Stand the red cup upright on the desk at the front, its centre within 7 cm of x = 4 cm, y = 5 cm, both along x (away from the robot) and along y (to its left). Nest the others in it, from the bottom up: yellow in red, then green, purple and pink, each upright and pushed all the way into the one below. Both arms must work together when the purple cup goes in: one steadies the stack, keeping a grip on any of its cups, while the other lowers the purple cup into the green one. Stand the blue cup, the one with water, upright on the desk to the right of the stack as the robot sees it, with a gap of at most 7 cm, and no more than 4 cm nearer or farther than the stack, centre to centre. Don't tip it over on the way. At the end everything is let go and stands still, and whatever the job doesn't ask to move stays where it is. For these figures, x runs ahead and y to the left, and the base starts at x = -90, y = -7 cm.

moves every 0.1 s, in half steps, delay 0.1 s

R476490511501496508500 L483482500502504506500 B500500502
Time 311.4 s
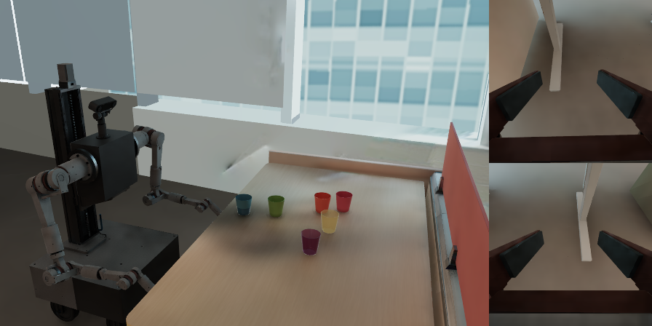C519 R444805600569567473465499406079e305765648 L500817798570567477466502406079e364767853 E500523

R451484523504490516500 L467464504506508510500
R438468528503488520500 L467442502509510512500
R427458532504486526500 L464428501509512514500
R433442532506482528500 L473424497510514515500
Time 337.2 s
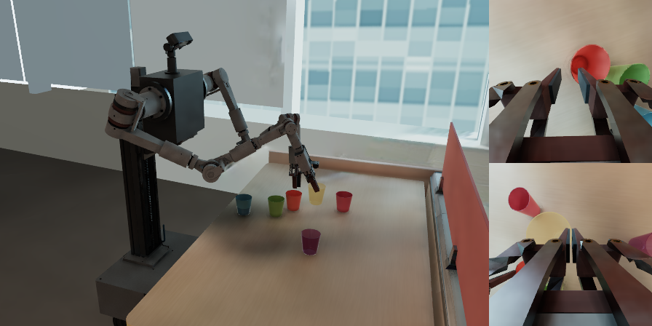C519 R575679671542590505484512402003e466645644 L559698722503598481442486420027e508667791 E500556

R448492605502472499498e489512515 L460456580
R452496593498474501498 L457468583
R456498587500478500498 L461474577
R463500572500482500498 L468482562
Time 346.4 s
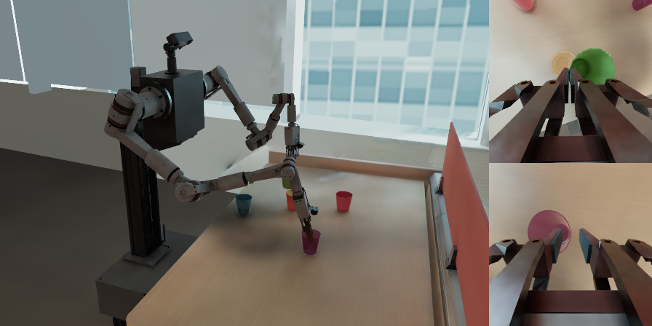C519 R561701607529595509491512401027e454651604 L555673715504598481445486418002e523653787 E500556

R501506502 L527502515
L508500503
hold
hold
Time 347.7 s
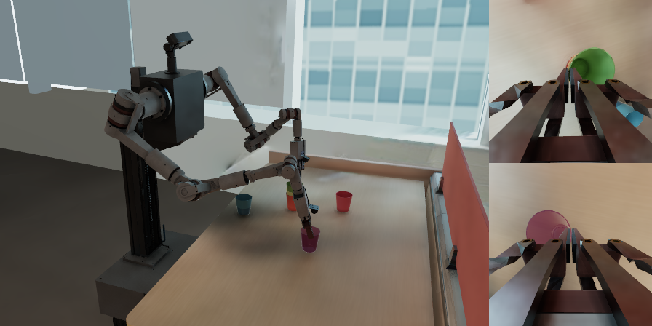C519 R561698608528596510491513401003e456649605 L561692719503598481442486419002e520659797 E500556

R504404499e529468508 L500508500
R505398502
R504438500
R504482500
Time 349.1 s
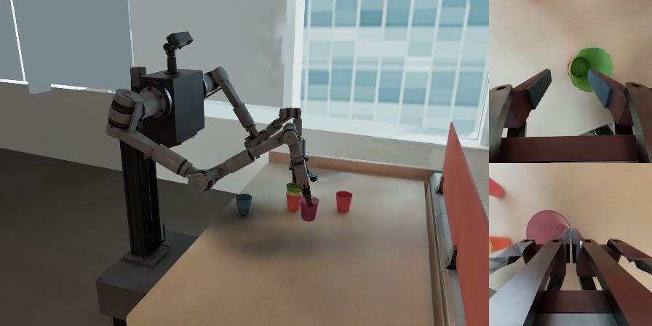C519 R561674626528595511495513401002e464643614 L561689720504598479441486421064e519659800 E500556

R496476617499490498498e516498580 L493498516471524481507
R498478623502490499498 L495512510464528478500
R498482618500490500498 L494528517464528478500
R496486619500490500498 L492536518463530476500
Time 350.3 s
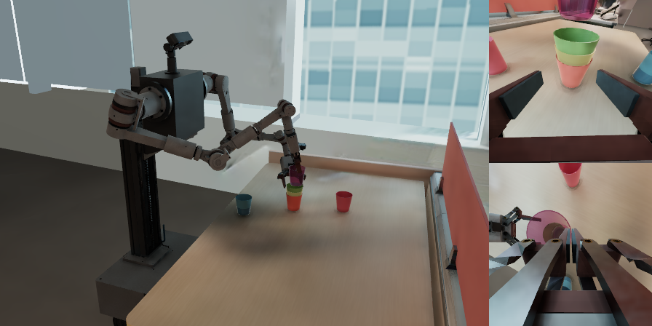C519 R558668699526595516514513402002e470636654 L556703727505540408401494492077e482672851 E500556

R499498530 L504518509479514489500
L510502503
L502496499
hold
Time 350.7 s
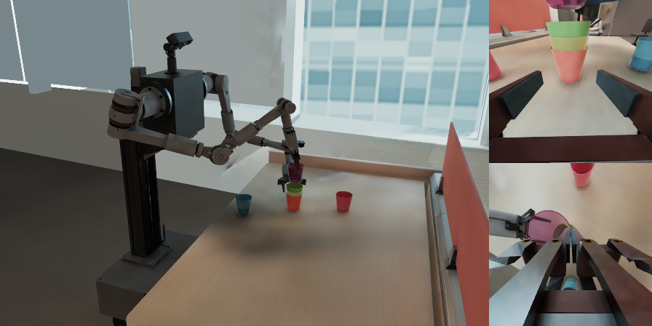C519 R558668705526595516515513402002e471634655 L556708729498528404400500502077e481674847 E500556

hold
L500504472
L498512445498500501500
L497514437
L497512437
L499510447
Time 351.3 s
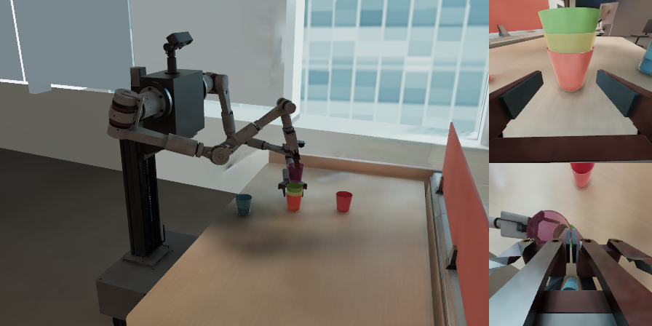C519 R558668705526595516515513402002e471634655 L556710720499527404400500501077e483676842 E500556

L498508456
L499504468
L500504477
L500502489
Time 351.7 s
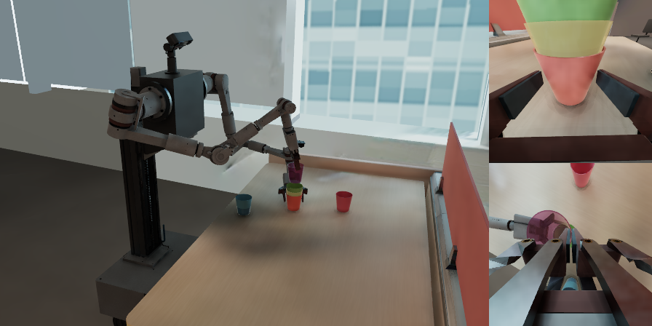C519 R558668705526595516515513402002e471634655 L556712710498527404400500502077e484678835 E500556

hold
hold
hold
L500498500501500502478
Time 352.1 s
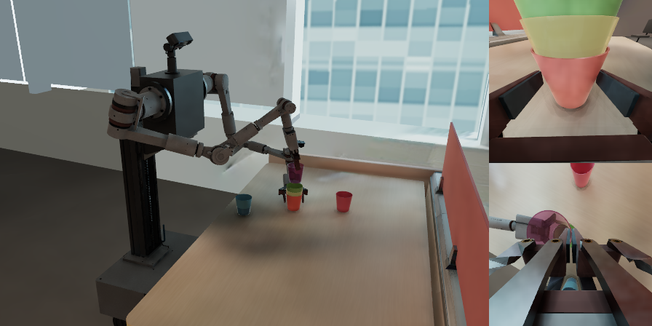C519 R558668705526595516515513402002e471634655 L556712709498527404400500502077e484678834 E500556

L500498500501500502478
L500498500500500500485
L500500500500500500489
R499528496 L500500500500500500489
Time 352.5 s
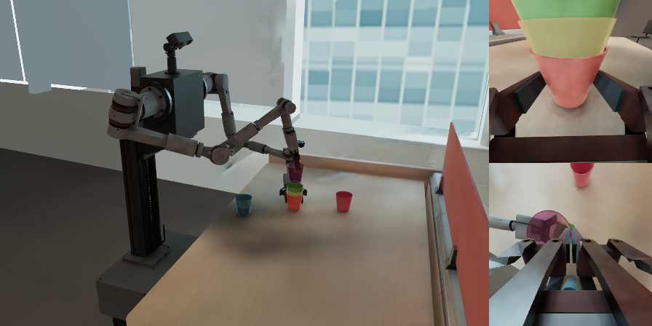C519 R558668705526595516515513402002e471634655 L556712709498527404400499501068e484678834 E500556

R496556491500498500498 L500498500500500500489
R492568490e483536479
R495568491e483534479
R497556493
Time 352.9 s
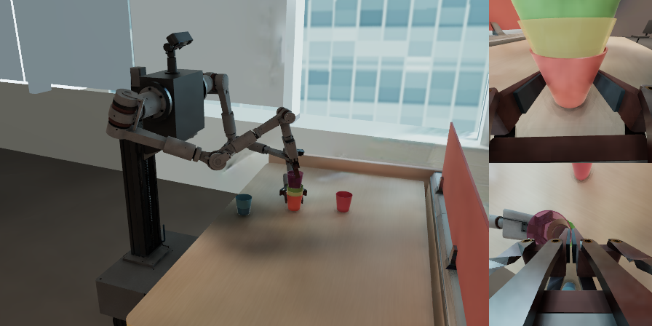C519 R558679704526595517516513402002e468640653 L556712709498527404400499501068e484678834 E500556

R497546499
R497532499
R497520499
R500508500
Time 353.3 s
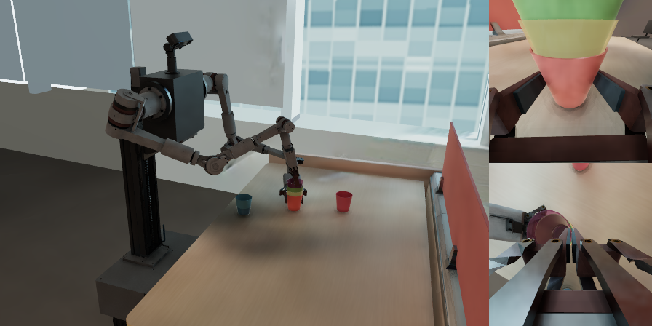C519 R558687703526595516516512402002e466644652 L556712709498527404400499501068e484678834 E500556

Re503498490
Re503498490
hold
hold
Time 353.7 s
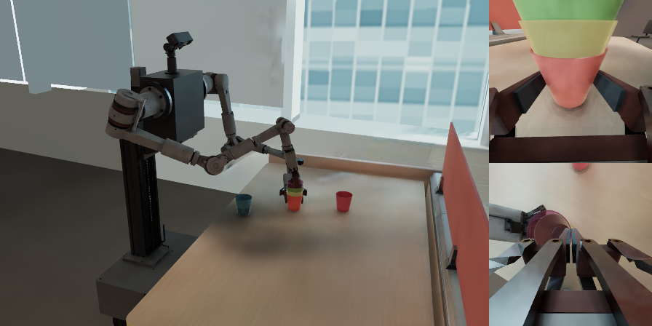C519 R558688703526595517516513402002e466644651 L556712709498527404400499501068e484678834 E500556

hold
R500500500500500500526
R500500500500500500526
R498500501500500500520
hold
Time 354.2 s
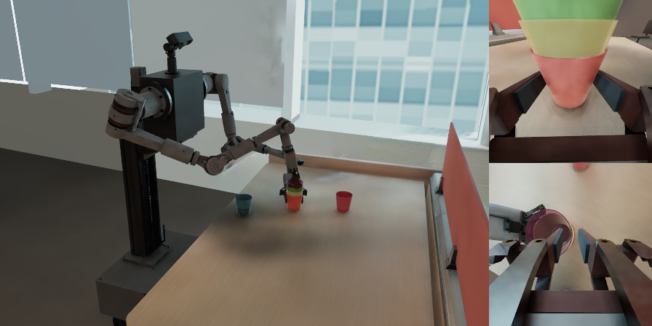C519 R558688703526595516516513402025e466644651 L556712709498527404400499501068e484678834 E500556

hold
hold
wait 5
R499480498 L500498500500500500514
R499462498 L500498500500500500512
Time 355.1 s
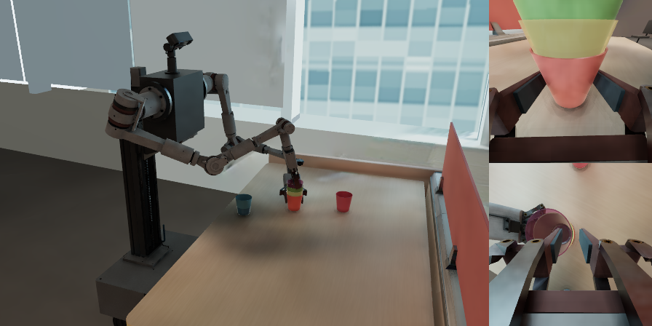C519 R557688703525595516516512402027e466644650 L556712709498527404400499501068e484678834 E500556

R485450495 L501494519500500500509
R467444491 L499490537
R435472486501498508500 L501484558
R409506479499496515500 L502478572
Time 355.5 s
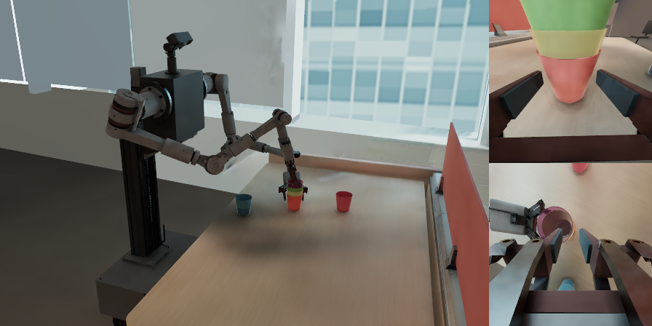C519 R551679702524596516516512402027e466644649 L556711714498527404400499502077e484677837 E500556

R397520477498498516500 L524476570506492504500
R393524479497498514500e468544472 L540472560510486509500
R391526477497498514500e465544469 L548476531518476514500
R393526472497498514500 L557482504527466522500
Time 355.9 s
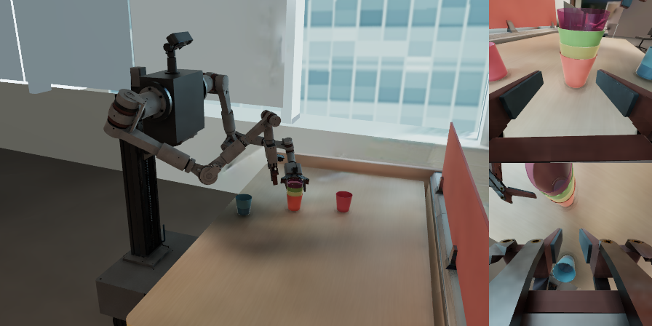C519 R528682697512598515516513402027e460653645 L562705727505533406401493492077e483674846 E500556

R396524475499498515500 L561476492527466522500
R398524479499498513500 L567476490527466522500
R414522481498498511500 L569472485527466522500
R425518483500498511500e472526476 L575470484527466522500
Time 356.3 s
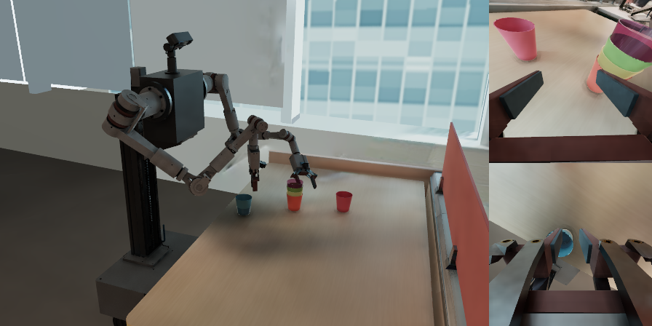C519 R506688692501599514516513402027e451662641 L576703727521556420410480462077e491671845 E500556

R460510491e489510476 L575470482526466522500
R494502496 L575468482527466522500
L574468481527466522500
L574468481526464522500
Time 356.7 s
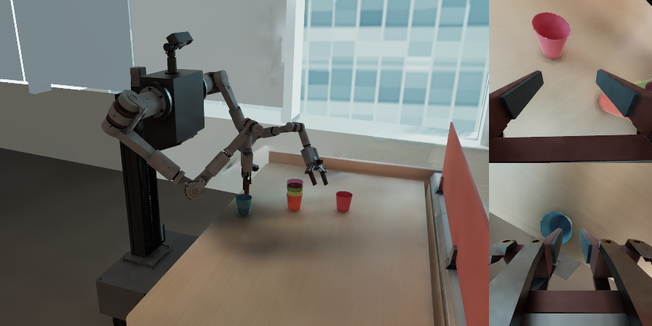C519 R499690690498599514516514402027e448665638 L592698725527576441428475435077e508666827 E500556

L576466480527464522500
Re505494485 L576464480527466522500
Re508494482 L573466483526466522500
L570468482525466521500
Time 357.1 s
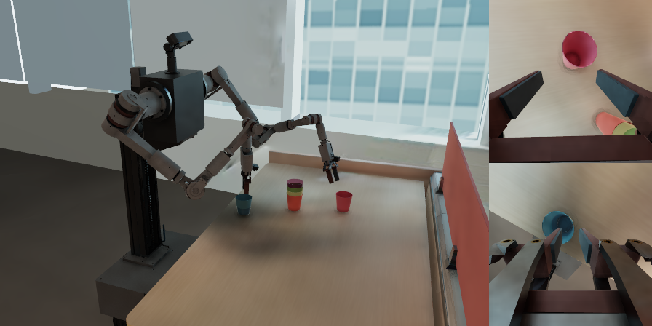C519 R499689691498599514517514402027e449664637 L607694722525591467454481413077e526652805 E500556

L541482489515482511500
L510484492
hold
hold
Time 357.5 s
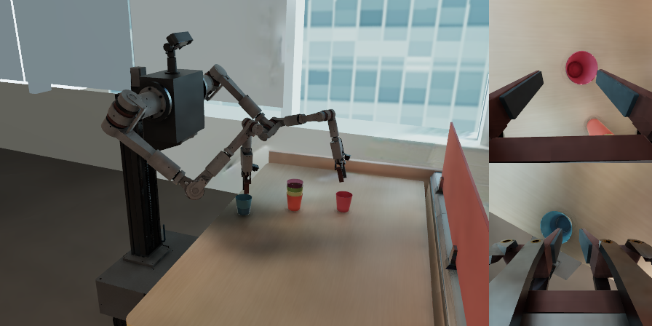C519 R499689690498599514516514402027e449664636 L614690719521595478465486408077e534640792 E500556

hold
hold
hold
R498520501499502498500 L506518498500500500460
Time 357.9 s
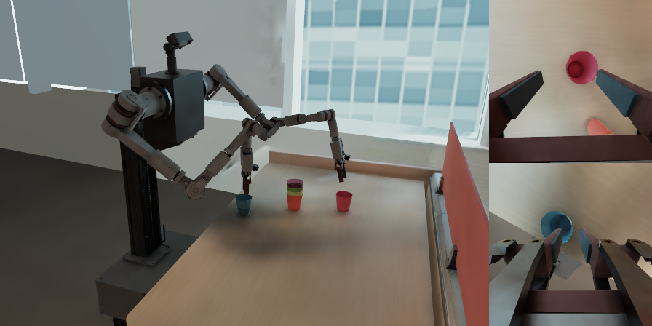C519 R499689690498599514516514402027e448664636 L614690719521595478465486407077e534640792 E500556

R496538501 L510536498500500500460
R494544502 L508542499500500500461
R496542501 L507542497500500500480
R496534501 L505536496
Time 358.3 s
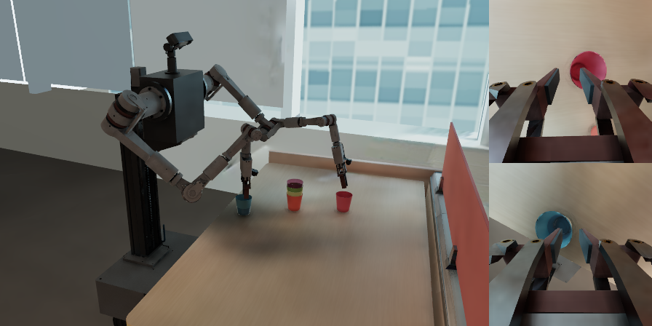C519 R499697691499599514516514402027e445667635 L617697719521595477465486407030e534641792 E500556

R497528503 L505526496
R499520503e498500490 L503518497
R498514501e501498487 L503514497
R499506498 L501508497
